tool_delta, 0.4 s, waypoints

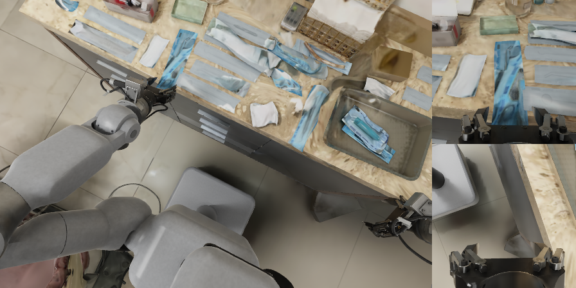R 474 764 -95, -3 100 5, 71 -1 71, 85. L -157 814 320, 25 72 65, 94 -1 -35, 70. Camera 1676, 1 99 14, 100 -1 0

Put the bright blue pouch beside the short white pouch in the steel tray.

R500500500500500500499 L481501518501500499501
